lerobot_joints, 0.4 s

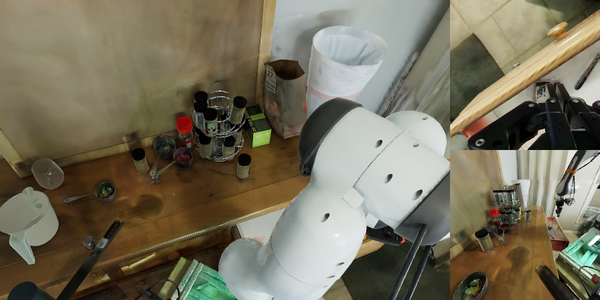R joints -16 8 -6 -153 -14 157 -21, 368 -159 -35, -8 -6 -99, -22 98 -4, 6. Camera -186 25 898, 56 28 -78, 46 -89 2
{"j1.pos": -16.4, "j2.pos": 7.9, "j3.pos": -6.1, "j4.pos": -152.7, "j5.pos": -13.7, "j6.pos": 157.2, "j7.pos": -21.4, "grip.pos": 7}

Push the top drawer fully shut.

{"j1.pos": -21.1, "j2.pos": -2.0, "j3.pos": -9.2, "j4.pos": -160.0, "j5.pos": 0.6, "j6.pos": 153.1, "j7.pos": -42.0, "grip.pos": 0}
